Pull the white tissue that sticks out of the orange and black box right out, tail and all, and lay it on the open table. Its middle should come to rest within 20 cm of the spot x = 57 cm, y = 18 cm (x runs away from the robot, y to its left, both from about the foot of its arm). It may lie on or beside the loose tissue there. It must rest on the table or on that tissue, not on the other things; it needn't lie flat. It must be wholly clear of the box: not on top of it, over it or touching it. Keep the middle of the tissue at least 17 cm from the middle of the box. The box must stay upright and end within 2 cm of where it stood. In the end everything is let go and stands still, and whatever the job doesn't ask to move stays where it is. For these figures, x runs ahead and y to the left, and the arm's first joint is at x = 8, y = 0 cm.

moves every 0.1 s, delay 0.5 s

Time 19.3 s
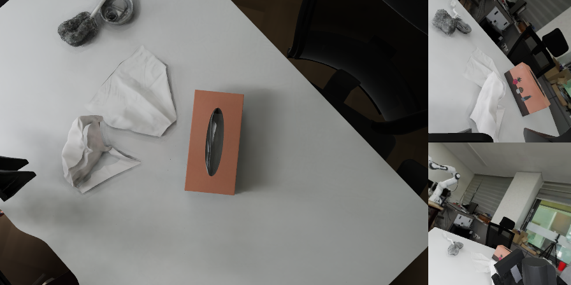C585 R396775261578523558552425460074

hold
hold
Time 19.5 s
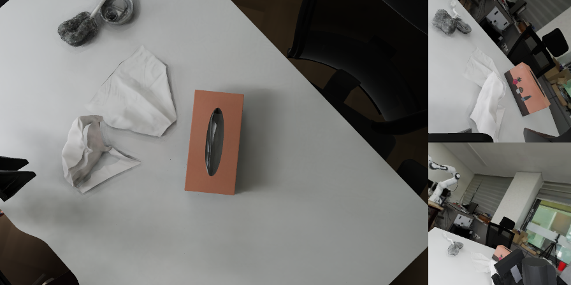C585 R396775261578523558552425460074

done
